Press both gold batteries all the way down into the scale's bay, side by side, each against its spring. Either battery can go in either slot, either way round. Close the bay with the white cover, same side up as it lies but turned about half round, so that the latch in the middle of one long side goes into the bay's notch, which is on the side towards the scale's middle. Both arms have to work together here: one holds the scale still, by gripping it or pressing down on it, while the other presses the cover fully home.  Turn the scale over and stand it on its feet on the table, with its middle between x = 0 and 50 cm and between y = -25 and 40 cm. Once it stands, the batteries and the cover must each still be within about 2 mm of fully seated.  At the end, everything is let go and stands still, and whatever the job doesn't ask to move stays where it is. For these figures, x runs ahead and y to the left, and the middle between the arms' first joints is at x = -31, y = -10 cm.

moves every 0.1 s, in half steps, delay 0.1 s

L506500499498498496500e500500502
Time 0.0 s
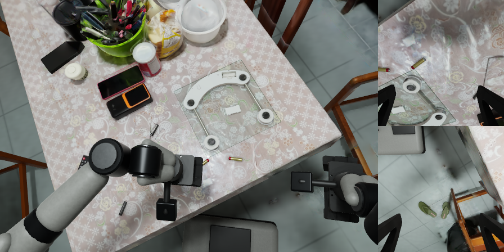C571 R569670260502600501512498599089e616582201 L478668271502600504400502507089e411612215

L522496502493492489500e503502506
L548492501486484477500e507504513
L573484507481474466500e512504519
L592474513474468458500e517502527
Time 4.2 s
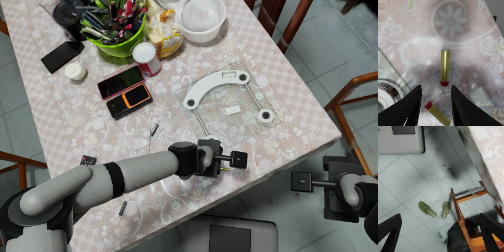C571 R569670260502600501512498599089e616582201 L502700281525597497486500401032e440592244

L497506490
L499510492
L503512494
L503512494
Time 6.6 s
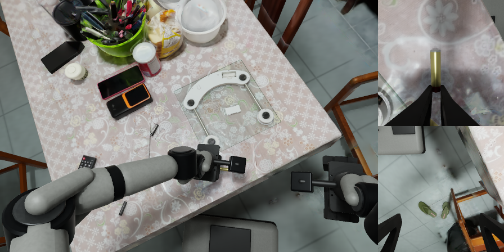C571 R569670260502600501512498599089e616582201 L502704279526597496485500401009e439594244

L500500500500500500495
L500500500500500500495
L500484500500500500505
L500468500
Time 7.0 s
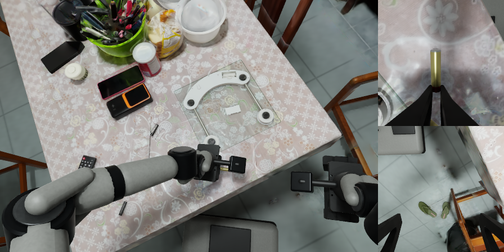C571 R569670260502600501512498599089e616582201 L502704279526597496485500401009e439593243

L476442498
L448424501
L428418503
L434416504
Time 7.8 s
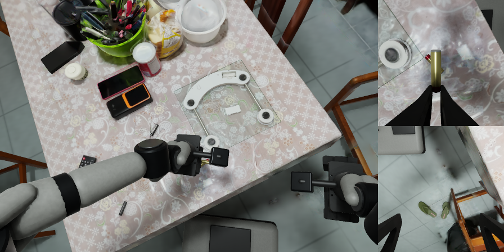C571 R569670260502600501512498599089e616582201 L490683281525597499485502401009e431577234

L503502490
L501502494
L500502496
hold
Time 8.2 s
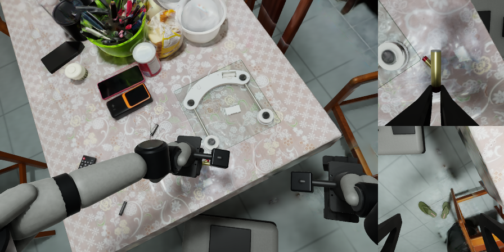C571 R569670260502600501512498599089e616582201 L490684280525597497485501401009e431577234

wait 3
L479508508500496498500e491504493
L420526522502488496500e469514475
L336546528502476498500e445520449
L266558514502468504500e437518432
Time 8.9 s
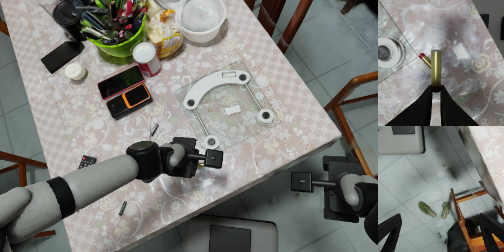C571 R569670260502600501512498599089e616582201 L483687280530595497488501401009e428579231

L263556481499472508500e445510431
L330538470497482508500e465506451
L422514485498492504500e486502479
L492500501
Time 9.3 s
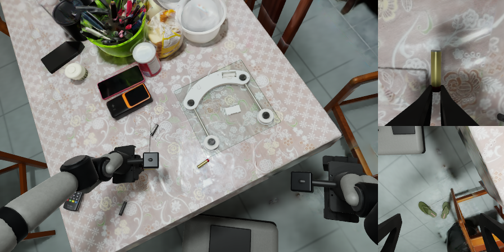C571 R569670260502600501512498599089e616582201 L444697277526597500505499400009e418581220

L505492512
L499494510
L499494510
L499494510
L501496508
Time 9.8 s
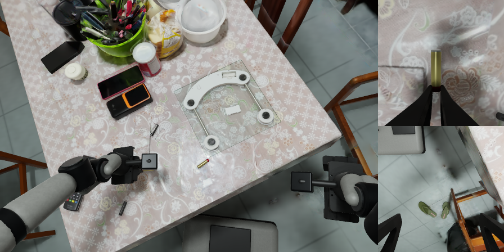C571 R569670260502600501512498599089e616582201 L444697277526597500505499400009e418581220

L501498506
hold
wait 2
L498514502
L498524502
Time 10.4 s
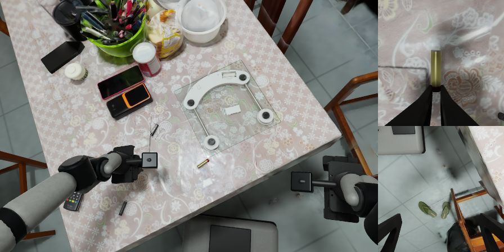C571 R569670260502600501512498599089e616582201 L444696278526596500505499400009e418581220

L500524502
L499526492
L498522496
L498518500
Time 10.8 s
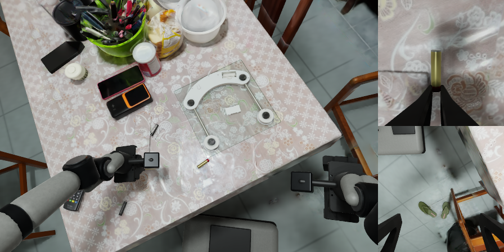C571 R569670260502600501512498599089e616582201 L445700278526596501504500400009e419584222

L498516500
L500514500
L500514498
L498512498
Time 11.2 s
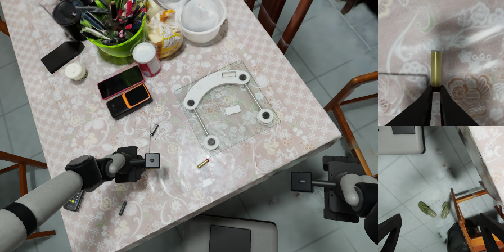C571 R569670260502600501512498599089e616582201 L445702279526596501504500400009e419585223

L498510500
L498508500
L498506500
L498504498
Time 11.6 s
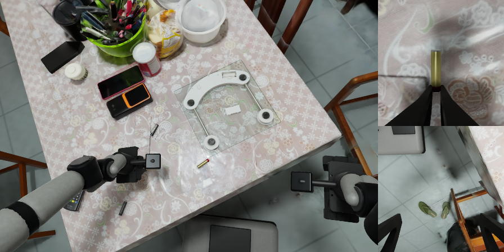C571 R569670260502600501512498599089e616582201 L445704278526596501504500400009e419586223

L496504500
L498504500
L498502500
hold
hold
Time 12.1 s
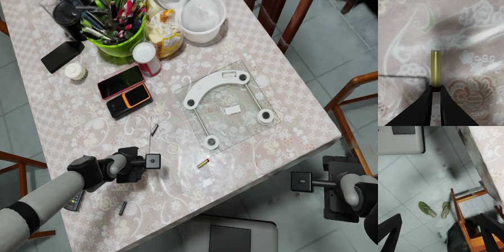C571 R569670260502600501512498599089e616582201 L445704279526596501504500400009e419587224

L500502498500500500519
L500502498500500500519
L500502498500500500514
hold
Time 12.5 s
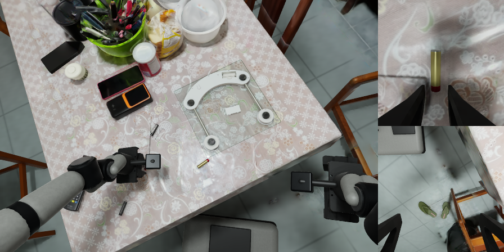C571 R569670260502600501512498599089e616582201 L445704279526596501504500400025e419587223

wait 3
L500494500
L500488500
L500478502
L500474500
L512460499498500502505
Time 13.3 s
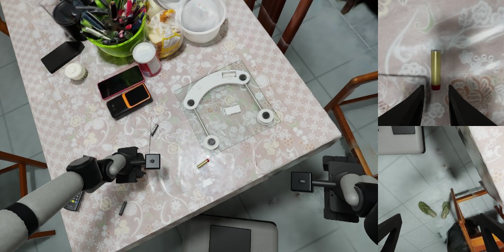C571 R569670260502600501512498599089e616582201 L445703279526596502504501400026e419586223

L526452496498498500505
L536446499
L530446501
L514468497
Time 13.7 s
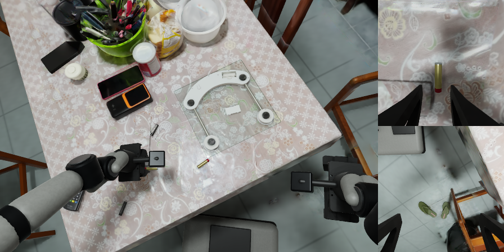C571 R569670260502600501512498599089e616582201 L451693279527596503504502400030e419580220

L504488496
L495500492
L493502491
L495500494
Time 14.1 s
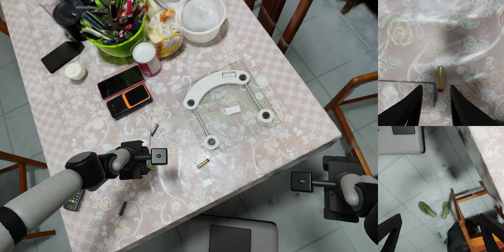C571 R569670260502600501512498599089e616582201 L452690280527596503504502400030e419578219

hold
hold
hold
L509502505500498500500e500504504
L530506517504488498500e503514512
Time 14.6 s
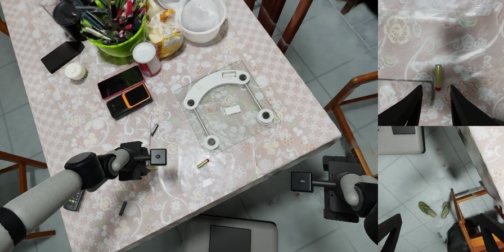C571 R569670260502600501512498599089e616582201 L451690279526596502505501400030e419578220

L562508534509476491500e504526522
L595510545513468489500e507540531
L604514538511462489500e509552535
L604518520505460491500e509560535
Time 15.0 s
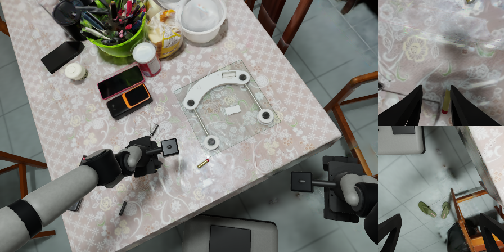C571 R569670260502600501512498599089e616582201 L462692285529595513525505403030e419583223

L597518501500460496500e511566531
L587514484494466501500e513568527
L578510470490474503500e512564521
L561506466490480505500e512556517
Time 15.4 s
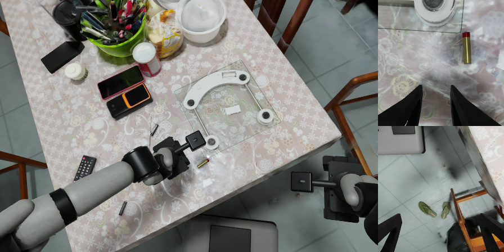C571 R569670260502600501512498599089e616582201 L479694285525595518550503413030e421595229

L547502469492488505500e511544511
L529498483496494502500e507528505
L514496499e502512502
L505496506
